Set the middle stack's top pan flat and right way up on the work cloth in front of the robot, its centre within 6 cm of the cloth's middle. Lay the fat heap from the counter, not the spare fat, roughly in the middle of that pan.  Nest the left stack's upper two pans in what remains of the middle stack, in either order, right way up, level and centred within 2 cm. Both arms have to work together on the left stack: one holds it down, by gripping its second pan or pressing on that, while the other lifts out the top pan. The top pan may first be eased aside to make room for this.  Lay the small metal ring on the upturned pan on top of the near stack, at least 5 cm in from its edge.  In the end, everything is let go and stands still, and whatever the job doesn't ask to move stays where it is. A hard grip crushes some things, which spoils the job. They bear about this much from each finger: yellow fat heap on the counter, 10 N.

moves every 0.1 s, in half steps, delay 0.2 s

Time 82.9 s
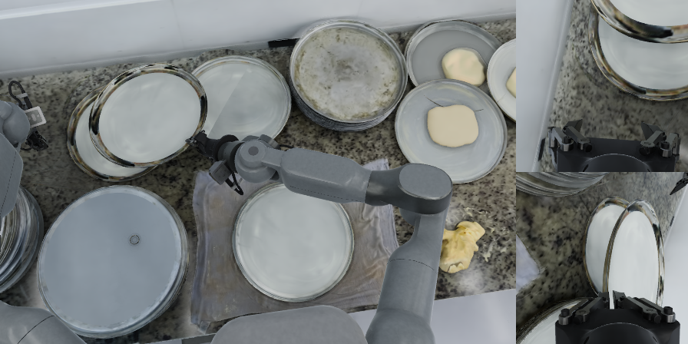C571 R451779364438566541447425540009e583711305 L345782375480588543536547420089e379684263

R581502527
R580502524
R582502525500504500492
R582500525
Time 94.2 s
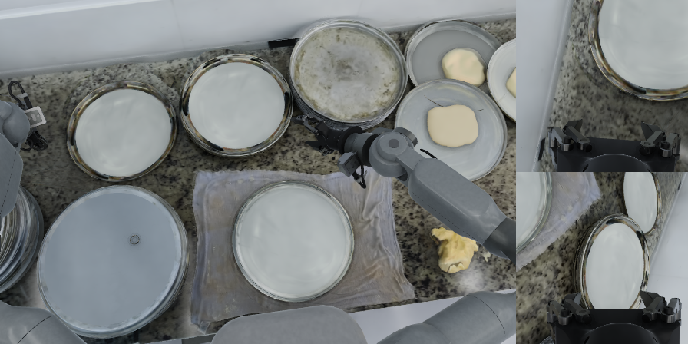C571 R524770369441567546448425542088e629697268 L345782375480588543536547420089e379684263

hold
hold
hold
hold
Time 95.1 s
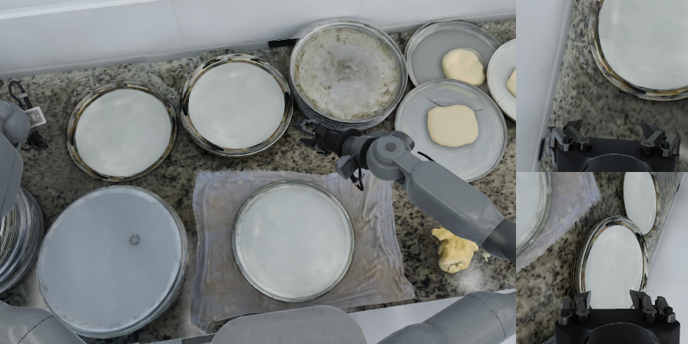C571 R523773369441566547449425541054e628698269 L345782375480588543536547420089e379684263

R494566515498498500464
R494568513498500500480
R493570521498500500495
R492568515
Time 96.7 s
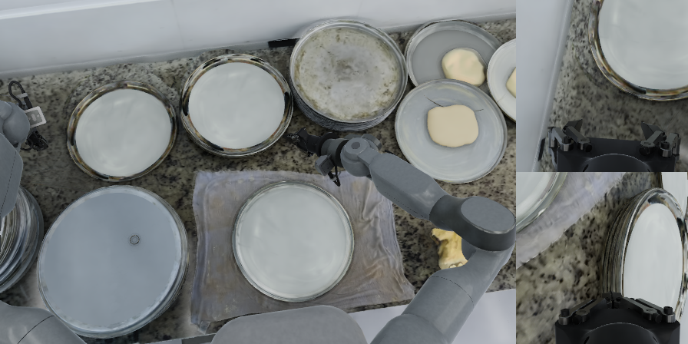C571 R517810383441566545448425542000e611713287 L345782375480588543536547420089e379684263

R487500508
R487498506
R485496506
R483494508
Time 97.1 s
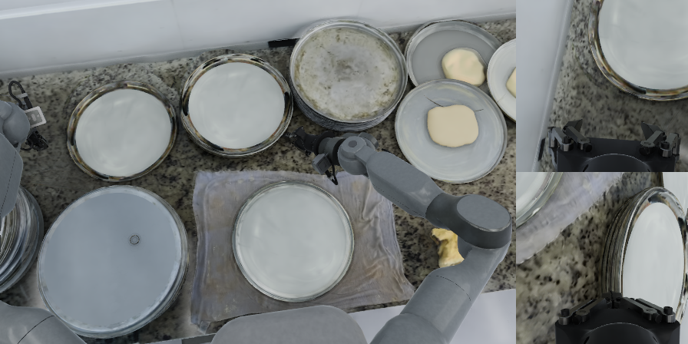C571 R515811384441567545448426542000e610714288 L345782375480588543536547420089e379684263

R483494510
R485492508
R487492506
R489492505
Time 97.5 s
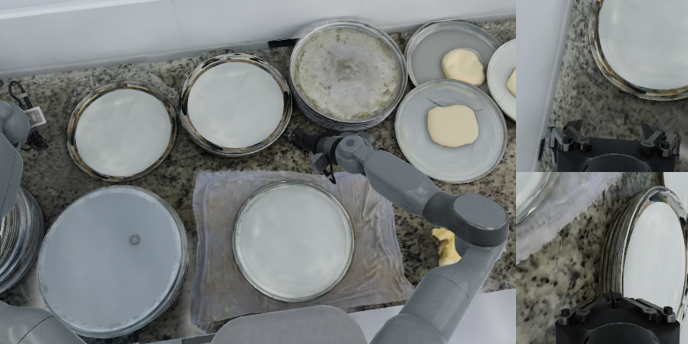C571 R514812384441567545448426543000e609714289 L345782375480588543536547420089e379684263

R489490505
R492490503
R492490503
R492492503
R494492503
R496494503
R498496502
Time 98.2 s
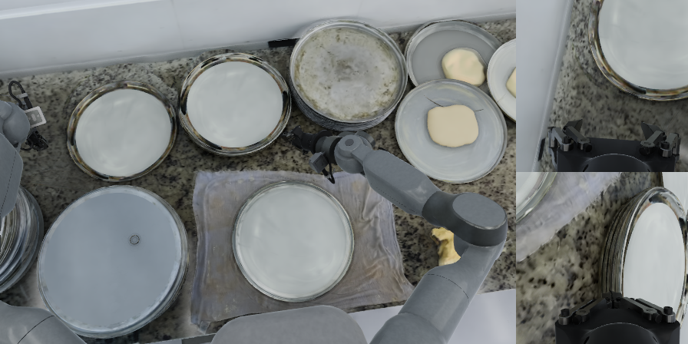C571 R513811384441567545448426542000e608714289 L345782375480588543536547420089e379684263

hold
hold
hold
R511500495
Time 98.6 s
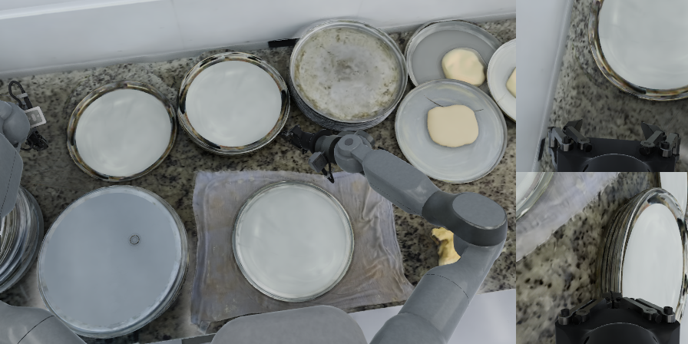C571 R513811385441567545448425542000e609714289 L345782375480588543536547420089e379684263

R520500488
R533486480
R544476473
R547446476501500496525
R545420478501500496525
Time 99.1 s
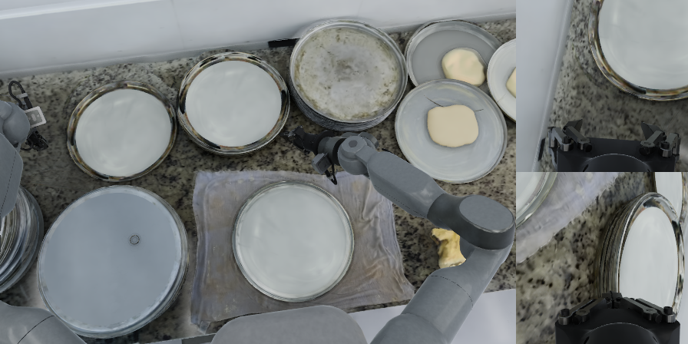C571 R515807383440565546449424541000e612712286 L345782375480588543536547420089e379684263

R543402481500502498540
R545400482498502498540
R545404480498502498540
R547404480500502498540
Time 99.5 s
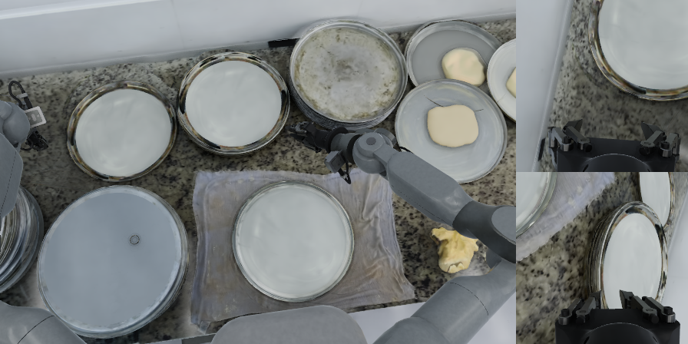C571 R521790378440566545449425541037e621704279 L345782375480588543536547420089e379684263

R526432467500502498531
R505458458500502498518
R491474448498500500507
R490474450
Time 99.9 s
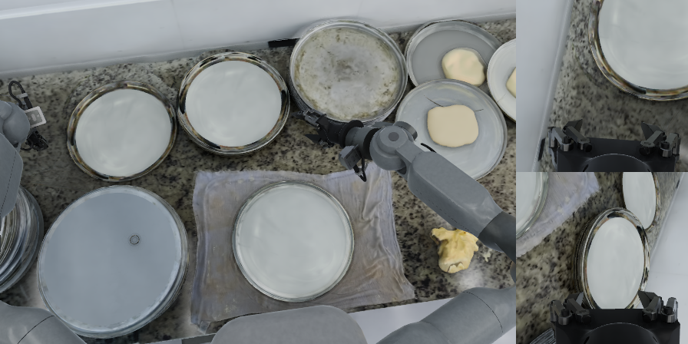C571 R525772374440565546449424541085e628698271 L345782375480588543536547420089e379684263

R500490470
R506504487
R513512496
R511514495
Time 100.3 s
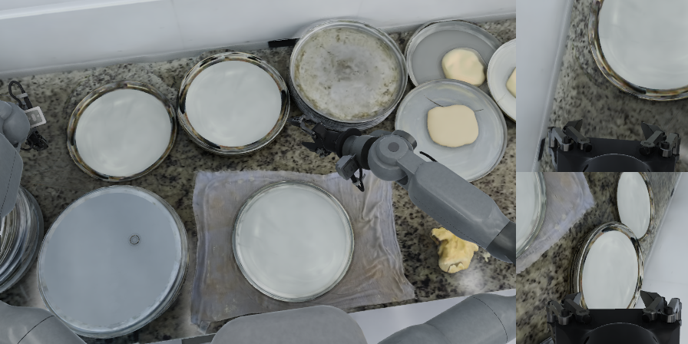C571 R522766367439565546449424540089e630696267 L345782375480588543536547420089e379684263

R506510497
R504508497
R504506499
R502506498
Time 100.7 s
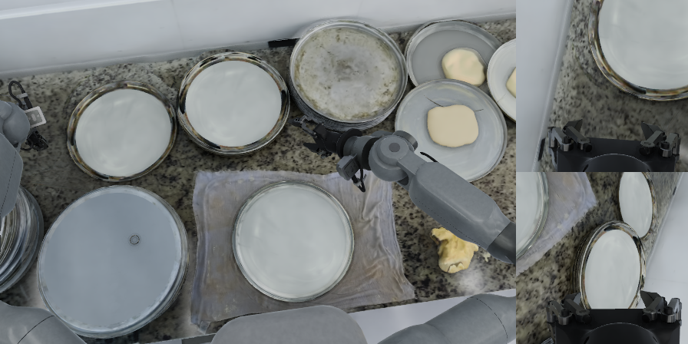C571 R523767366440565546449424541089e630696267 L345782375480588543536547420089e379684263

hold
hold
hold
hold
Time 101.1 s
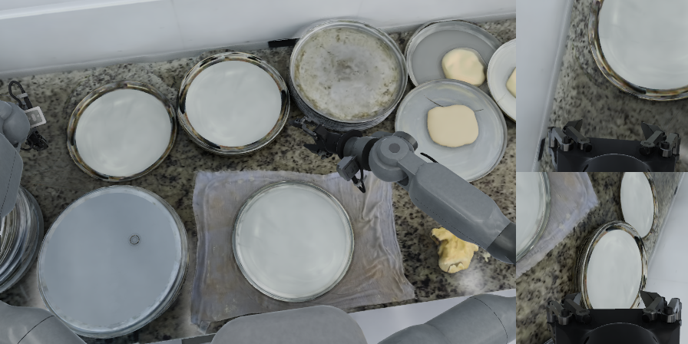C571 R523768366440566546449425542089e630696266 L345782375480588543536547420089e379684263

R500498500e500500500
R500498498498502504500e500500498
R498494498495506509500e503500494
R498490498492508513500e505500491
R501488496491512519500e506498487
R502484500489514523500e508498483
R508484499486518526500e511498481
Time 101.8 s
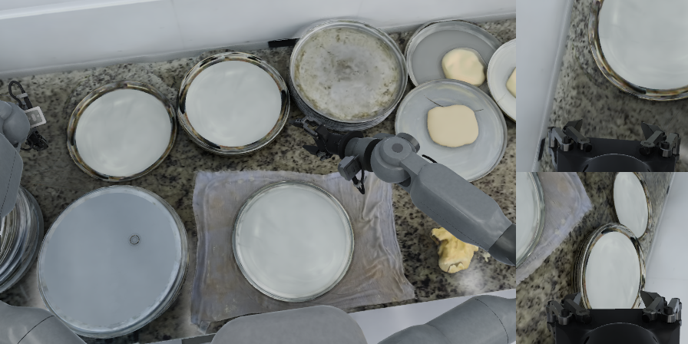C571 R523766365438563546456423547089e631696265 L345782375480588543536547420089e379684263

R511478506486522530500e511498477
R519480507484526530500e512498473
R527478512484528532500e512496473
R536474519483532536500e512494469
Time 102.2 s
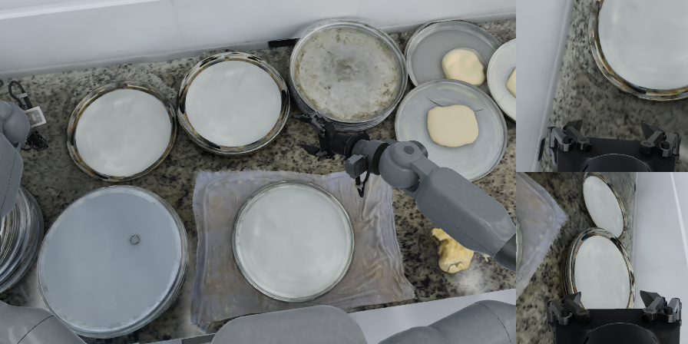C571 R524763366432555549480422559089e633696261 L345782375480588543536547420089e379684263

R549478525483536536500e512494467
R563482528481540536500e513494465
R577486530481544536500e513492463
R591492532481548536500e513492461
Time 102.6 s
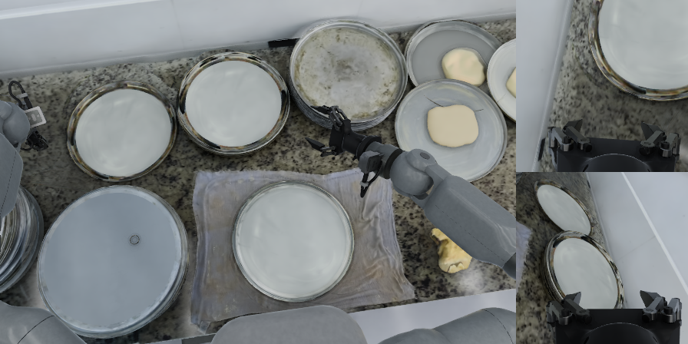C571 R532757371432543560515429569089e635695256 L345782375480588543536547420089e379684263

R605502530479550536500e511490461
R620510526480552534500e511488461
R633520519478554531500e511488459
R642532510476556531500e509486459
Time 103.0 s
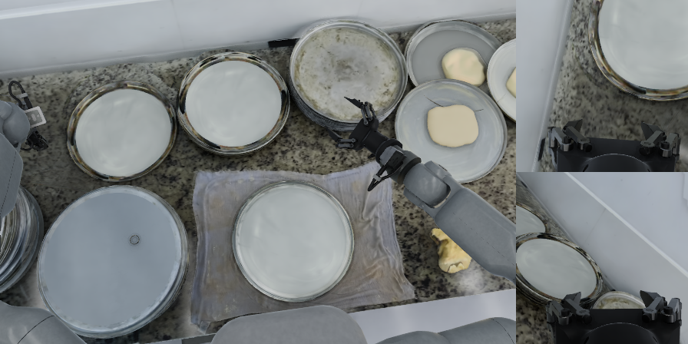C571 R551756377446536576556448565089e637693249 L345782375480588543536547420089e379684263

R649540499476558529500e509486459
R655548484477560525500e507484459
R655558468475560523500e507484459
R652566451473558523500e505484460
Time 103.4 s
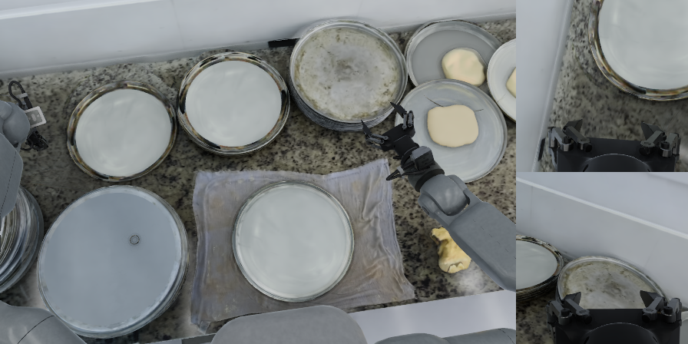C571 R580762379472540587588474541089e639691241 L345782375480588543536547420089e379684263

R647570436473556523500e503482460
R639572421471556520500e503482462
R631574408469556518500e503482464
R614568398472552516500e500482466
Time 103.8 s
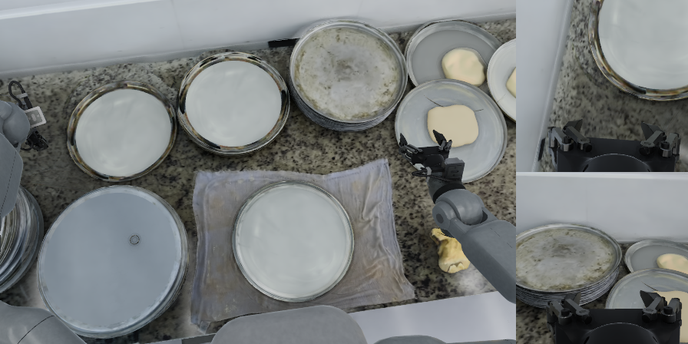C571 R610776368500555584600495503089e640687233 L345782375480588543536547420089e379684263

R601566388472548515500e500480466
R588564382472546515500e500482468
R574558382474544515500e498482469
R559550385474540513500e497484473
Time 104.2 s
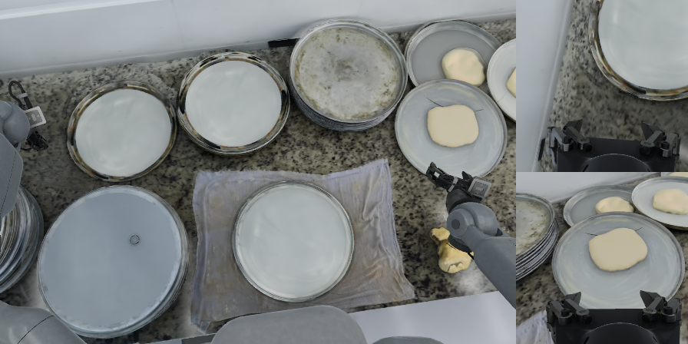C571 R632790348521572566594504466089e640684227 L345782375480588543536547420089e379684263

R547544387474536513500e497484475
R534536395478532511500e497486477
R526530405481530510500e497486479
R517524415483526510500e498488484
